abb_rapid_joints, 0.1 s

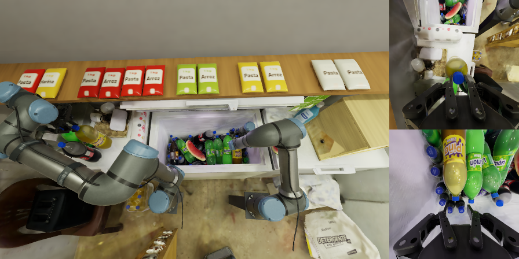R joints -72 -144 -114 -4 87 -164, 585 -272 297, 16 0 -99, -1 100 0, 54. L joints -24 -100 -68 -103 90 147, 342 763 912, 0 0 -100, -99 -15 1, 30. Camera 64 91 1627, 38 4 -92, 6 -100 -2
T_ROB_R: MoveAbsJ [-72.5,-144.0,-113.9,-3.6,87.3,-164.2], vmax, fine, tool0;
T_ROB_R: g_MoveTo 53.9;
T_ROB_L: MoveAbsJ [-23.5,-100.1,-67.6,-102.7,90.2,147.1], vmax, fine, tool0;
T_ROB_L: g_MoveTo 30.0;

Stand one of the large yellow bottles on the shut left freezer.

T_ROB_R: MoveAbsJ [-72.6,-145.3,-112.8,-3.3,87.4,-164.9], vmax, fine, tool0;
T_ROB_R: g_MoveTo 53.6;
T_ROB_L: MoveAbsJ [-23.9,-101.1,-71.2,-97.8,90.1,146.3], vmax, fine, tool0;
T_ROB_L: g_MoveTo 0.0;
